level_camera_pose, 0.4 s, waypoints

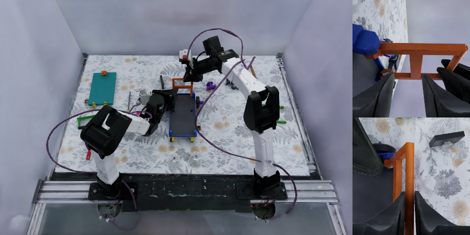R 33 771 654, -83 55 10, 2 -15 99, 9. L -15 820 612, 26 25 93, 2 -97 25, 29. Camera 937, -1 86 50, 100 1 0
R508693414417555510502485599009 L496705403526525593502403525029

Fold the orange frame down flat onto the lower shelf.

R508693413417555508501487599000 L497704403527524593501403524030
